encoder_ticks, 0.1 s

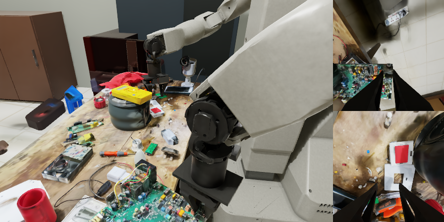R joints -43 -38 70 100 28 -24 81, 477 -61 53, -7 11 -99, 85 53 0, 50. L joints -1 104 -47 -118 -13 -1 41, 287 507 88, 0 1 -100, -87 50 1, 22. Camera 323 773 451, 11 -86 -49, -99 -13 0
1559,1618,2844,3181,2362,1778,2971,50,2033,3233,1516,706,1896,2034,2518,22

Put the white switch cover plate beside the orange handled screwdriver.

1558,1617,2843,3181,2362,1773,2972,51,2033,3233,1516,706,1896,2034,2518,0
